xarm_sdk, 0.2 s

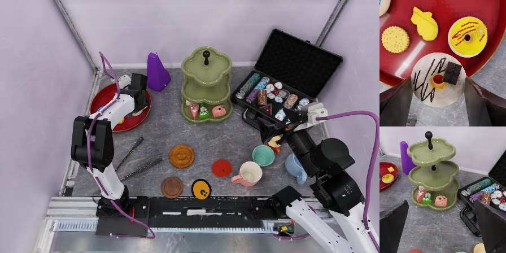R 200 -214 378, 93 37 4, 37 -93 -4, 87. L 419 294 96, 51 43 -75, 64 -76 1, 62. Camera -163 5 954, 49 4 -87, 2 -100 -3
right.set_servo_cartesian([199.6, -213.7, 378.0, -43.2, -86.6, -114.9])
right.set_gripper_position(850)
left.set_servo_cartesian([419.2, 293.8, 96.4, 179.5, -41.7, 40.5])
left.set_gripper_position(605)

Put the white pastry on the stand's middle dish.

right.set_servo_cartesian([199.6, -213.7, 378.3, -42.9, -86.5, -115.2])
left.set_servo_cartesian([414.8, 261.3, 108.3, 176.8, -45.5, 31.8])
left.set_gripper_position(501)
